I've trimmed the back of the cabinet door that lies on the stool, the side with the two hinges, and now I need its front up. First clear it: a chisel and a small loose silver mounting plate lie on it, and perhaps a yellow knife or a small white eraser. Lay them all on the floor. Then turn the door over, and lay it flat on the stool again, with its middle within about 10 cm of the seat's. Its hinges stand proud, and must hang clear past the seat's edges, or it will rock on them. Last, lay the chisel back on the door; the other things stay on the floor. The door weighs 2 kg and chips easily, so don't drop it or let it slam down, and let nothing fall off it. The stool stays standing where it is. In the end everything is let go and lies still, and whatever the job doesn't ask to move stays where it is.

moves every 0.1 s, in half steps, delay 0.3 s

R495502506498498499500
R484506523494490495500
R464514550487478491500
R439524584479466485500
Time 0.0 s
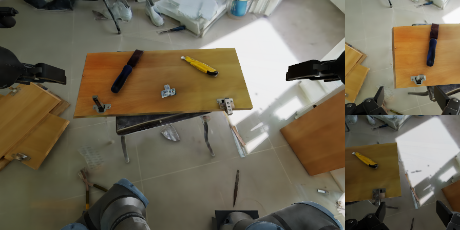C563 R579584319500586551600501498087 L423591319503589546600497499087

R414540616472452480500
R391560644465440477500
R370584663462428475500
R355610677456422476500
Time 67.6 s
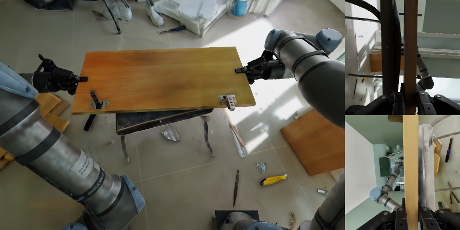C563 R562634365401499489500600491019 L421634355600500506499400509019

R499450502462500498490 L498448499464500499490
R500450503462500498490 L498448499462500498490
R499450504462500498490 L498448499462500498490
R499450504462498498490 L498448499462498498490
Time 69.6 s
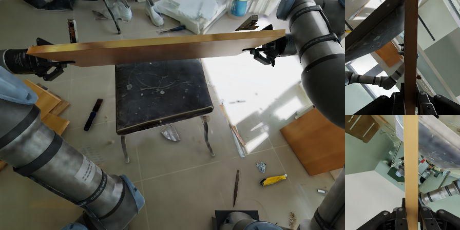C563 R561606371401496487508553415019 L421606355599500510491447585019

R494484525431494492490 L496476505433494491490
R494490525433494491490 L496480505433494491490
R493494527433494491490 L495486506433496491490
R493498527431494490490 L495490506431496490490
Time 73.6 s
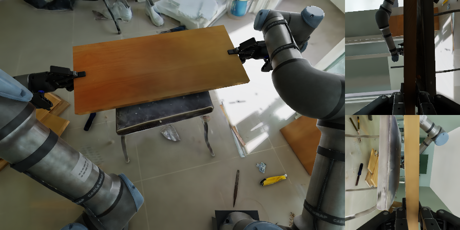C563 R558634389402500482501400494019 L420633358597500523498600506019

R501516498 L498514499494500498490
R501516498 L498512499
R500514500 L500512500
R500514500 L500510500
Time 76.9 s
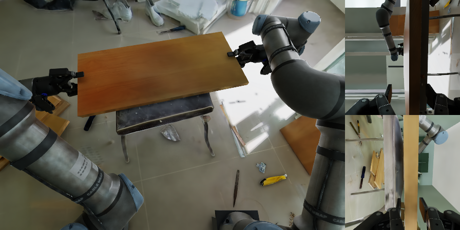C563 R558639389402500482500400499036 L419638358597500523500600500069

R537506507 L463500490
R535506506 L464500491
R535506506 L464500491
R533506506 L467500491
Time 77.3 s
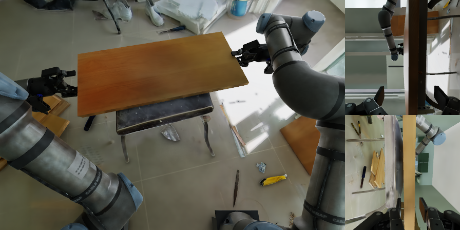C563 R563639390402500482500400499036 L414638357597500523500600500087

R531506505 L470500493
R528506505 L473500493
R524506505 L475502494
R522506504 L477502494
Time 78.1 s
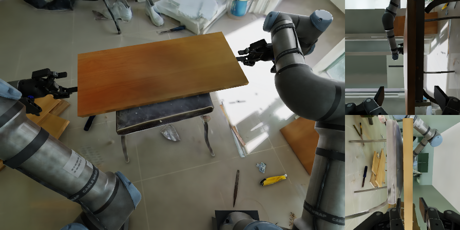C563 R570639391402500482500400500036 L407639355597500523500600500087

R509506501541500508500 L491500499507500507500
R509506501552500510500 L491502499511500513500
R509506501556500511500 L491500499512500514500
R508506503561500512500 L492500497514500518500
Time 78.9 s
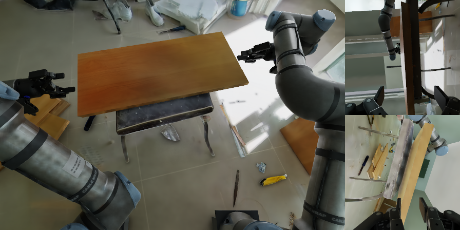C563 R573639392402500482506406467036 L405639355597506523493600506087

R509506501567500514500 L492500497525500528500
R506506502550500509500 L494500498521500522500
R506506502550500509500 L496500499521500525500
R506506502550500509500 L494500498523500526500
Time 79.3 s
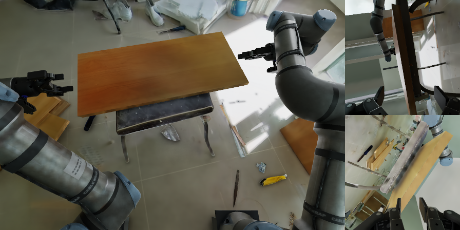C563 R573639392402500482511419442036 L404639355596513524483597515087

R504508501540500506500 L497500498519500521500
R506508502546500508500 L496500499521500525500
R506506502547500510500 L494502498525500528500
R504506501539500508500 L496500499518500523500
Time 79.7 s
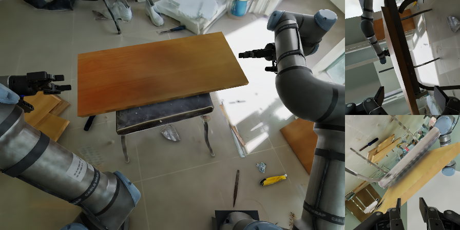C563 R574639392402500482513434426036 L403639355594521525473593523087

R504506501543500509500 L494502498523500526500
R506506502547500510500 L494500498525500530500
R504506501539500508500 L496500499521500525500
R506506502546500508500 L496500499526500529500
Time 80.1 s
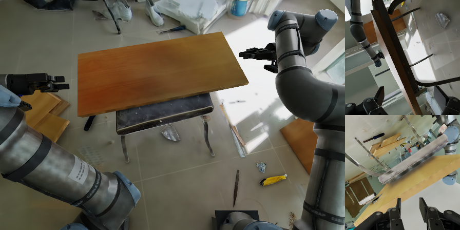C563 R575639392402500482515449415036 L402639355592528527464588531087

R506506502549500508500 L494500498528500533500
R504506501540500506500 L496500499523500526500
R504506501528500505500 L496500499518500520500
R502506501516500504500 L498500499511500513500
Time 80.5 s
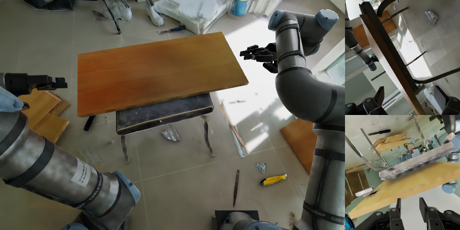C563 R575639392402500482517466407036 L401640354588536531454579540087

R502506501508500503500 L500500500505500506500
R500506500
R500506500
R500506500
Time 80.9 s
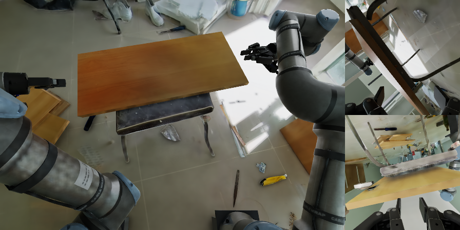C563 R576639392402500482517478404036 L401640354585541533448573545087

R500504500
hold
hold
hold
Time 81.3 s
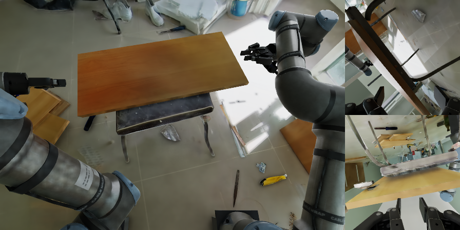C563 R576639392402500482518479404036 L401640354585541533447572545087

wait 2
L500506500
L497522500498502503500
L495550504491506509500
L491584506487512515500
L486620509479516522500
L479654515473518530500
L472684519469520537500
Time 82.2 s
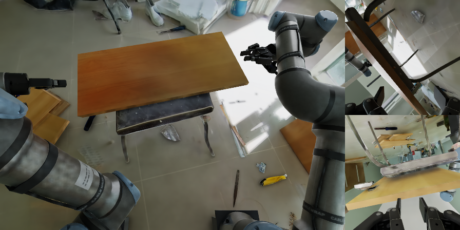C563 R576640392402500482518478404036 L401643355584543532447572545087

L462710525466520544500
L453732530463518552500
L446746537462514559500
L438754544465510566500
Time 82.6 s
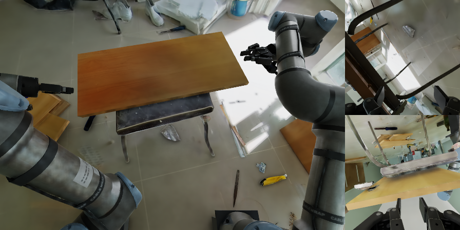C563 R576640392402500482518478404036 L398662356580557519441570541087

L450696538474506553500
L447694543477500555500
L445692549480496559500
L440702556480492565500
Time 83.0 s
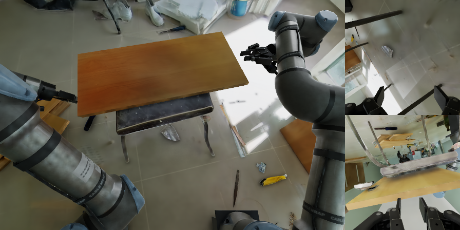C563 R576640392402500482518478404036 L393687360567574506430561536087

L438704562482488569500
L439696564487484569500
L443678565492482569500
L451658561498480565500
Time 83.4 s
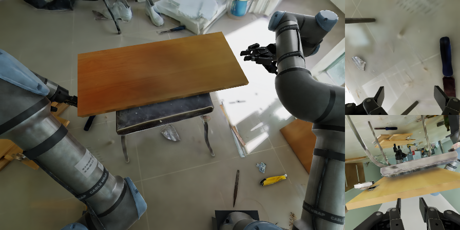C563 R576639392402500482518478404036 L385714366544590498414543529087

L459634557501480557500
L468608548504480550500
L475584538506484539500
L483558527505488528500
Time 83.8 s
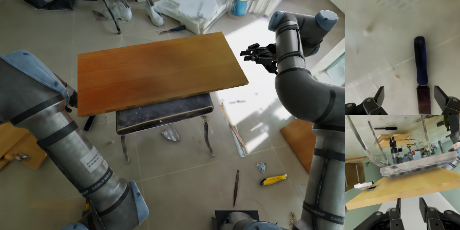C563 R576639392402500482518478404036 L378735374518598497404518522087

L490538517504492518500
L495522511502496511500
L496512505501498506500
L498506503
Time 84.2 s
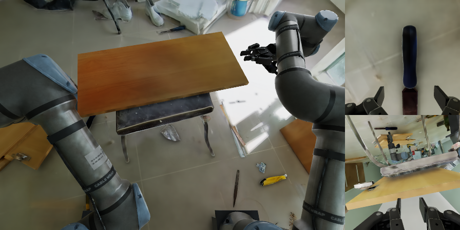C563 R576639392402500482518478404036 L375744378502600500401503516087

L499504502
hold
hold
hold
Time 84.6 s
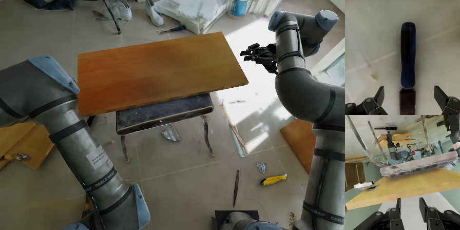C563 R576639392402500482518478404036 L375746378500600500401500515087

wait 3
L500520497
L499556494
L500574493
L500566493
L499548494
L498528496
L497514498
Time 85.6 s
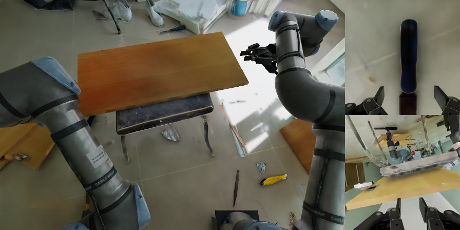C563 R576639392402500482518478404036 L375752378500600500401500515087

L497506498
hold
hold
hold
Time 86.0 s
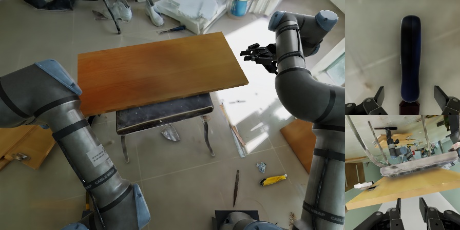C563 R576639392402500482518478404036 L375756378500600500401500515087

hold
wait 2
L502498501500502500460
L502498501500502500460
L502498501500502500460
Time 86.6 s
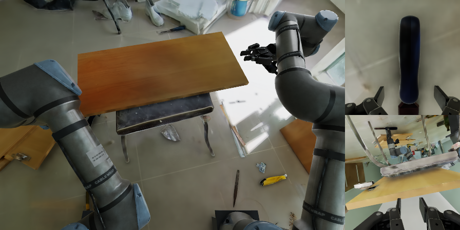C563 R576639392402500482518478404036 L375756377500600500401500515087

hold
L502498501500500500460
L500500500500500500460
L500500500500500500460
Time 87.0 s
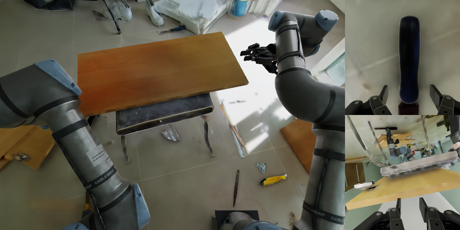C563 R576639392402500482518478404036 L375756377500600500401500515062

L500500500500500500460
L500500500500500500460
L500500500500500500466
L500500500500500500466
